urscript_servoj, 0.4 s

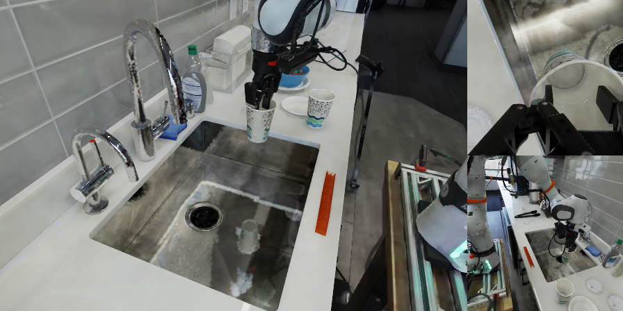R joints 2 9 -19 -134 5 144 -5, 493 -158 303, 1 -1 -100, 29 96 0, 51. Camera 307 547 693, 27 -74 -61, -93 -38 4
servoj([0.0279, 0.1516, -0.3334, -2.3457, 0.0910, 2.5142, -0.0907])
rq_move(107)

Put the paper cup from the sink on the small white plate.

servoj([-0.0722, -0.1529, -0.4270, -2.4386, -0.0744, 2.3148, -0.1059])
rq_move(108)
